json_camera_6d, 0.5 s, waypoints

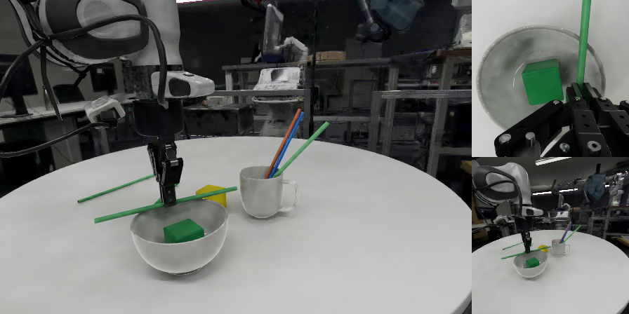R -114 69 493, 4 96 27, -46 -22 86, 7. Camera 300, -4 -96 -28
{"arm": {"position": [-0.114, 0.069, 0.493], "rotation": [-0.886, 0.163, -0.434, -0.462, -0.222, 0.859], "gripper": 0.007}}

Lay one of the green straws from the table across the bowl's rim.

{"arm": {"position": [-0.112, 0.069, 0.497], "rotation": [-0.885, 0.160, -0.437, -0.464, -0.226, 0.857], "gripper": 0.008}}
